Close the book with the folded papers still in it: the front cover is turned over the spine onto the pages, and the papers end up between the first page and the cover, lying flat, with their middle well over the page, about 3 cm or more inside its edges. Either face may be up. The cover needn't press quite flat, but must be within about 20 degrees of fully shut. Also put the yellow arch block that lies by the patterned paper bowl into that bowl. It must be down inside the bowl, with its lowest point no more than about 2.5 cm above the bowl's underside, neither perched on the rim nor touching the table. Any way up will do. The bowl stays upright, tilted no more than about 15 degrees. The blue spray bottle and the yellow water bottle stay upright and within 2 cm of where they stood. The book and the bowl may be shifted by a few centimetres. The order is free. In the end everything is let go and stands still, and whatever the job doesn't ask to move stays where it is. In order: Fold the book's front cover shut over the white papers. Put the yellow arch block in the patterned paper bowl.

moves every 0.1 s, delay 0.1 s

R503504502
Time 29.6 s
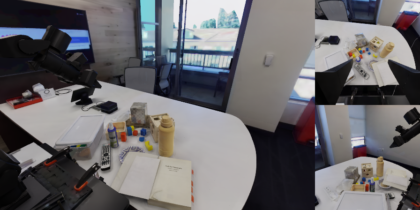C526 R429548396541566563585497448086

R510515507497500498500
R518531513493500497500
R527547517489499495500
R533562517487499494500
R535573513485498493500
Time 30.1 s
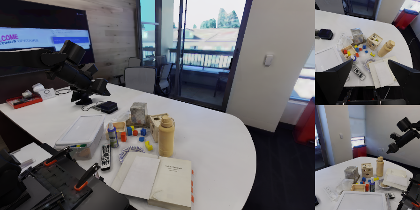C526 R437563401543571556585487450086

R535583506483498494500
R531590497482497494500
R525593487481497494500
R519591479481497495500
R512584472482496496500
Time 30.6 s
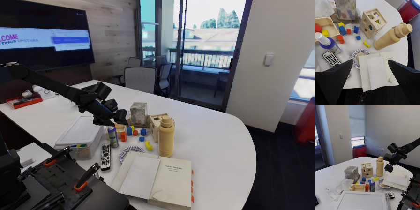C526 R452607399548580535586465462086

R505574468484496497500
R500563466485496498500
R497549469487496498500
R496535476491497499500
R497520485495498499500
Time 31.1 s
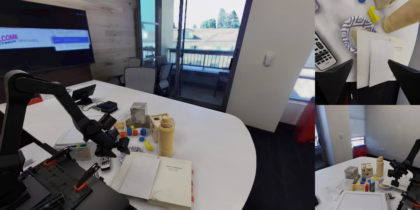C526 R452637384549585518586455477086

R500508494
hold
hold
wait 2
R502505500
R504511498
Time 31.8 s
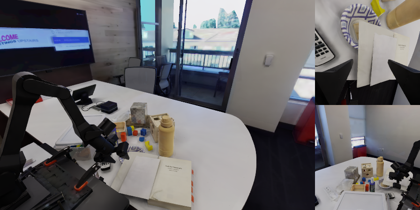C526 R452642380550586515586453481086

R505513496
R505513497
R505513497
R505513498
R506513498
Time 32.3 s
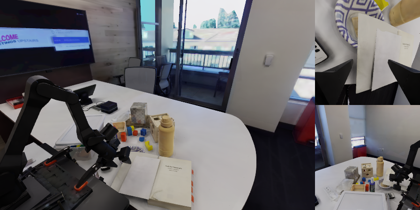C526 R454648379550586515586453481086

R505513499
R505513499
R508509498
R512505497
R511497498
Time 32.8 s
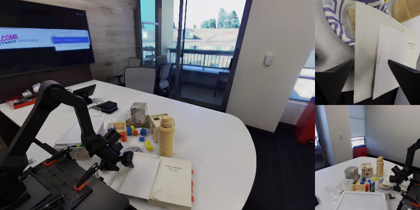C526 R457654378550586515586453481086

R507490498
R503485499501500499500
R503485499
R501485498
R501485498
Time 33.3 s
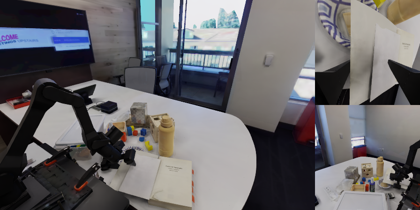C526 R459649377550585516586454480086

R501485498
R502485497
R502486496501500500500
R502487496
R502487496
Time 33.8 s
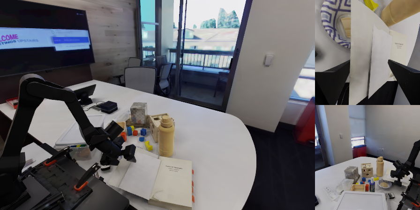C526 R460642376550585516586453480086

R502487495
R502487495500499500500
R504486496
R504488495
R504487495501500500500
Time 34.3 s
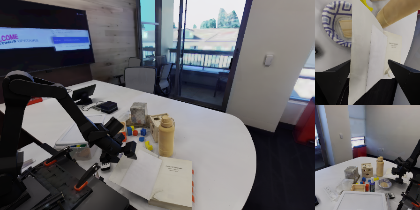C526 R462635374550585518586453480086

R504487495
R505487495
R506488494
R507487495501499499500
R506487495
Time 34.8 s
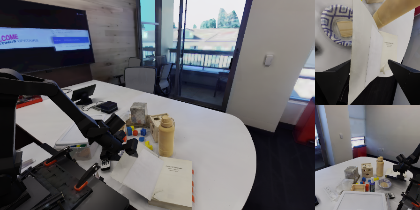C526 R465629372550585519586454480086

R506488494
R507488495
R508488495
R507488495501500500500
R508489494
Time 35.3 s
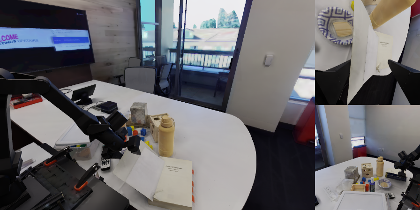C526 R468623369550584520586453480086

R508489495
R509490494501499500500
R509490494
R508490494
R509489494
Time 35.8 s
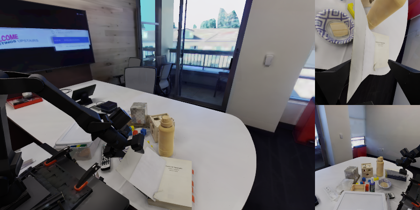C526 R472619367550584522587454480086

R510490494
R511491494501499500500
R511493493502499502500
R511496493502499504500
R511498493502500505500
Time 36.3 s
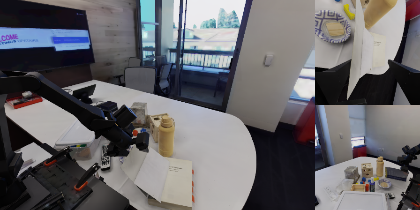C526 R478614363548584524587456479086

R512499493502500506500
R512500493502500508500
R512500493502499509500
R512502493503500509500
R512502494503500509500
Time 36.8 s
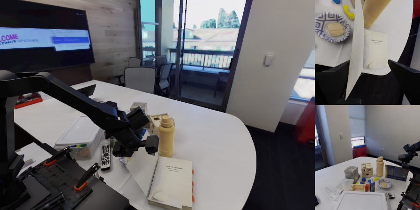C526 R483614361539588527592467478086

R511502494502500508500
R512501494503499508500
R511502493503499509500
R511503494503500509500
R511505494502500508500
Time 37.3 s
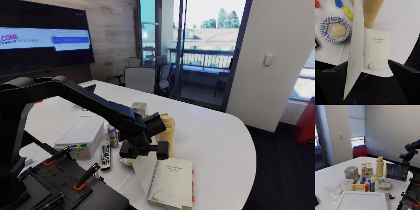C526 R489615357523592532596484477086

R510505494503500509500
R511504493503499509500
R511505493503499508500
R510506494502500507500
R510505494502500507500
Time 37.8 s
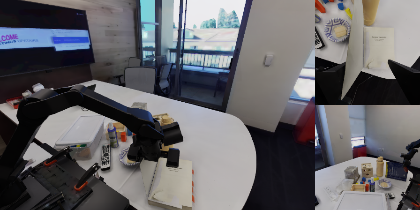C526 R495617354510593537597499477086

R507503496501500504500
R506503497501500502500
R506504497500500502500
R507504496
R507504496501500502500
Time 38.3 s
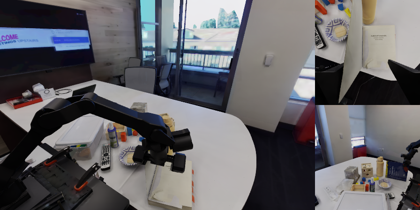C526 R499620352504592538597505476086

R505503497
R504504498
R505502498
R504503498
R504503497500500501500
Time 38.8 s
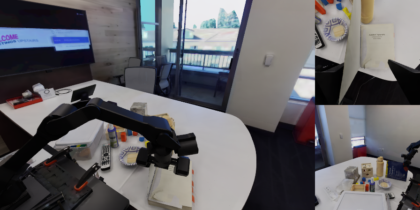C526 R502621350503592539597507476086

R503503497
R503501498
R503502498
R504502498
R503503498
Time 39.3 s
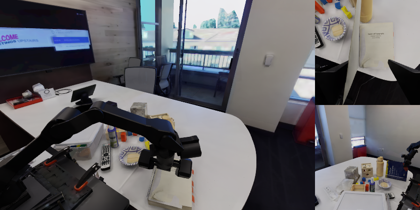C526 R503622349502592539597508476086

R503501499500500501500
R502501499
R503502498
R503503497
R504502498
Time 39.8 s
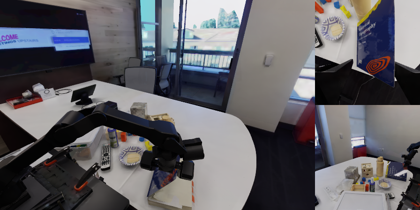C526 R505623348502592539597508476086

R502502498
hold
hold
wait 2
R504504498
R508508495499500499500
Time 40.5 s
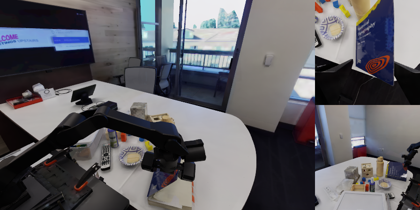C526 R506624348502592539597508476086

R510510495
R509510495500500498500
R509510495500500497500
R509511496
R510511496499500498500
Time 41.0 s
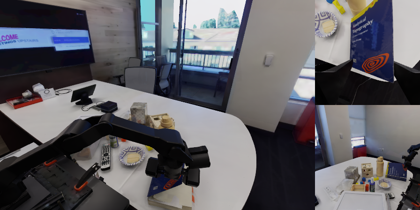C526 R510629345504592539597505476086

R510510495499500497500
R509511497499500497500
R509512497499500497500
R508511497
R505507499500500498500
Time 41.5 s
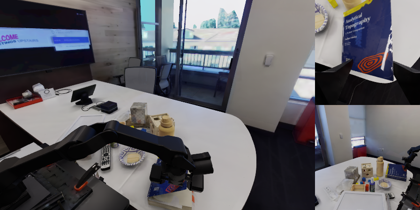C526 R514634344508592537597501476086

R505505499499500498500
R505508498498500498500
R506509498498500497500
R505509499
R503505499499500499500
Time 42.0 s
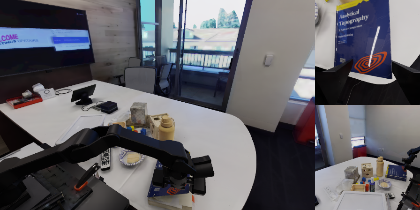C526 R517639343512593535597497477086

R501496497498500499500
R500489495497501498500
R499487494496501498500
R499486494
R498485494
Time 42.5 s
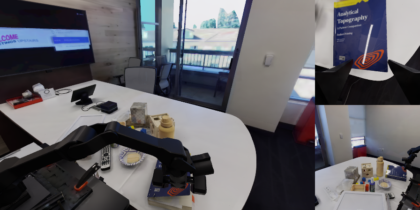C526 R518636341514594531597493477086

R498488495
R499495498
hold
hold
hold
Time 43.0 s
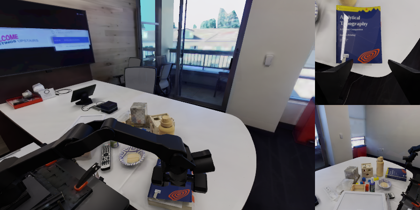C526 R517633339514594531597493476086

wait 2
R500500502
R500502506500501500500
R500505515499503500500
R499509523499505500500
R499511529499507499500
R497512535499509499500
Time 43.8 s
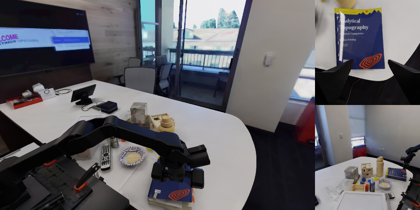C526 R517635346516594529596493472086

R495513540500510498500
R492514545500511497500
R490514548501512497500
R486513550502513497500
R482512551504514496500
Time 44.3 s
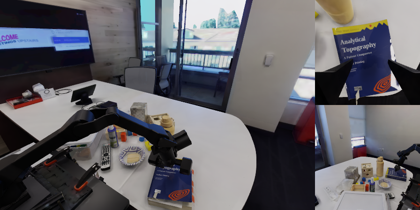C526 R514642365524594524590488457086

R477511552506515495500
R473510552507515495500
R470507550509514495500
R468506546510514496500
R466504543511514496500
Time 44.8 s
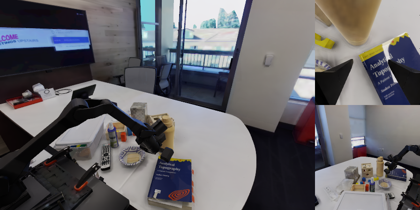C526 R502647391537589525575486436086

R463503539512513497500
R463501535513512497500
R464499530513511498500
R467498525512510499500
R469498520511508499500
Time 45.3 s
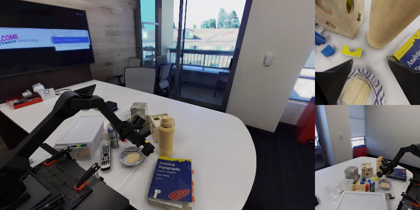C526 R484649410549581532559496419086

R473497516510507499500
R478497512509506500500
R485498508506504500500
R491498505504502500500
R496499502
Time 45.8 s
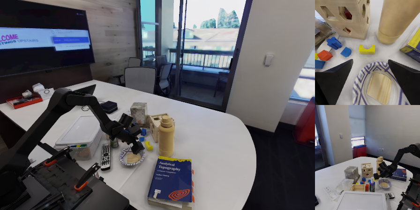C526 R472647418554575538549509413086

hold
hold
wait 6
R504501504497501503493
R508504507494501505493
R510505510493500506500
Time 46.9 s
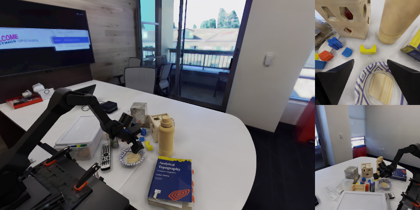C526 R472647419554575538548509413081

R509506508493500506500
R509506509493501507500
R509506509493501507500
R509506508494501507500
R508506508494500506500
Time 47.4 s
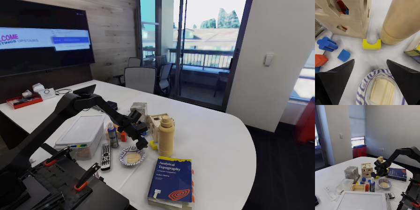C526 R477651424544586526546503411079

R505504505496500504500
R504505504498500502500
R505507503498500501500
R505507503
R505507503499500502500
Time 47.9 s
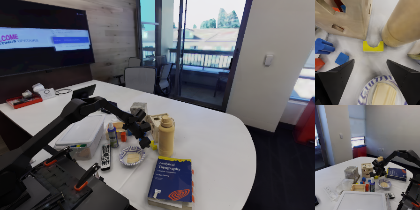C526 R480653426540589521546501411079

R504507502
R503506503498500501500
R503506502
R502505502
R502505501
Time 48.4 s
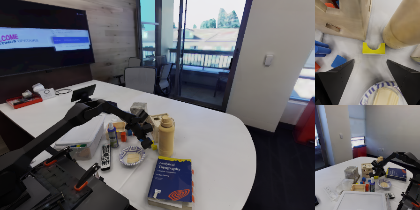C526 R482656427539590519545499411079

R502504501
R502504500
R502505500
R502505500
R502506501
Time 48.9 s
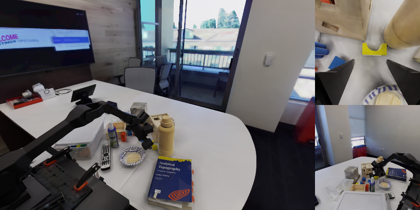C526 R483658428539590519545499411079

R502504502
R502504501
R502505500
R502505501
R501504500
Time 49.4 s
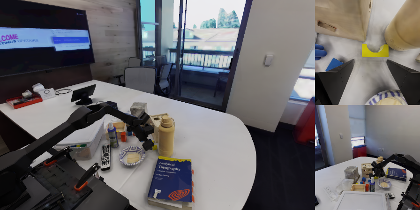C526 R484660428539590519545499411079

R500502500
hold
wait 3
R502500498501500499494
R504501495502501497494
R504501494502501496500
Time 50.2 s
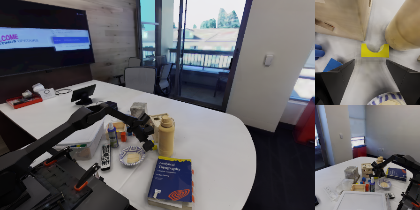C526 R484661428539590519545500411073

R503499497
R503498500501500498500
R505499502502501497500
R505500502502500496500
R504499502502500496500
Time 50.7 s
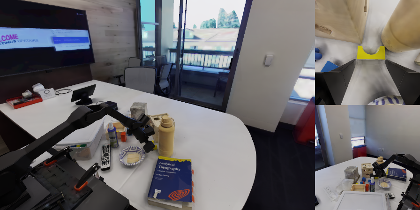C526 R486661427544587522544500410073

R504500502502500496500
R504500502501500496500
R505499502501500497500
R504499502501500497500
R504499502502500497500
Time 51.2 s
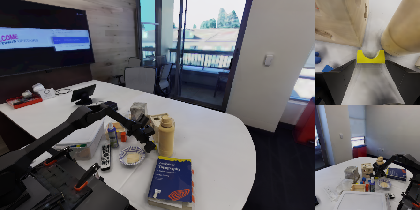C526 R488661428550583524544499410073

R504500502502500497500
R504500502501500497500
R504500502501500497500
R503501501
hold
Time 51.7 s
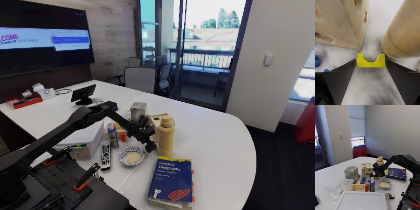C526 R490661429554580526544499410073

hold
hold
hold
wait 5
R500499499500500500476
R499500500500500500476
